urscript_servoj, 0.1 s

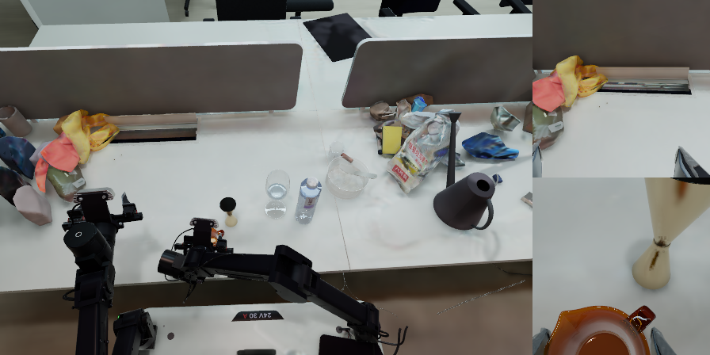R joints 75 139 113 -51 57 75, 274 138 62, 81 -11 -57, -13 -99 0, 58. L joints 13 36 39 -12 1 8, 287 366 290, 96 21 -19, 19 -97 -14, 77. Camera -115 -13 983, 55 -3 -84, -4 -100 1
servoj([1.3022, 2.4180, 1.9641, -0.8958, 0.9975, 1.3142]) # right
rq_move(86) # right
servoj([0.2199, 0.6201, 0.6726, -0.2181, 0.0090, 0.1319]) # left
rq_move(32) # left

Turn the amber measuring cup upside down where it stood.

servoj([1.3027, 2.4159, 1.9747, -0.9104, 0.9995, 1.3147]) # right
rq_move(127) # right
servoj([0.2141, 0.6295, 0.6918, -0.2495, 0.0352, 0.1343]) # left
rq_move(29) # left
